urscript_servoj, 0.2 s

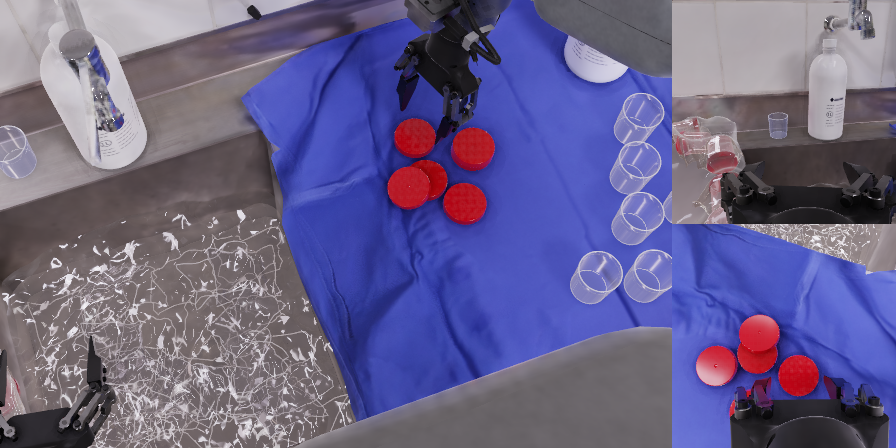R joints 32 44 -84 66 22 3 -73, 557 -278 44, -7 18 -98, 94 34 -1, 63. L joints 98 -74 -34 -130 -12 18 3, 413 202 98, 95 -18 -27, -18 -98 1, 89. Camera 81 7 978, 38 -14 -92, -34 -94 0
servoj([0.5597, 0.7701, -1.4645, 1.1519, 0.3821, 0.0493, -1.2789]) # right
rq_move(76) # right
servoj([1.7110, -1.2843, -0.5889, -2.2610, -0.2068, 0.3140, 0.0465]) # left
rq_move(0) # left

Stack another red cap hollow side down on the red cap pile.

servoj([0.5588, 0.7712, -1.4655, 1.1507, 0.3814, 0.0508, -1.2750]) # right
